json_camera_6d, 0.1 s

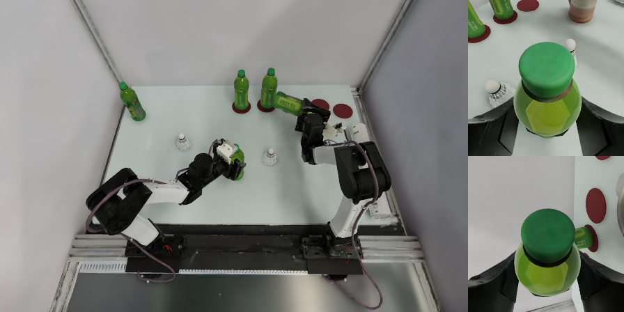R 279 -188 1011, 28 -71 65, -8 65 75, 66. L 11 9 950, 69 -50 52, 71 60 -37, 66. Camera 939, -2 -51 -86
{"right": {"position": [0.279, -0.188, 1.011], "rotation": [0.955, 0.267, -0.126, -0.084, 0.653, 0.753], "gripper": 0.066}, "left": {"position": [0.011, 0.009, 0.950], "rotation": [0.130, -0.629, -0.767, 0.709, 0.600, -0.371], "gripper": 0.066}}

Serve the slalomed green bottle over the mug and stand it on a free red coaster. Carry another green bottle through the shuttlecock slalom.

{"right": {"position": [0.279, -0.193, 1.004], "rotation": [0.855, -0.111, -0.507, 0.429, 0.703, 0.568], "gripper": 0.025}, "left": {"position": [0.009, 0.007, 0.950], "rotation": [0.127, -0.629, -0.767, 0.718, 0.592, -0.366], "gripper": 0.024}}
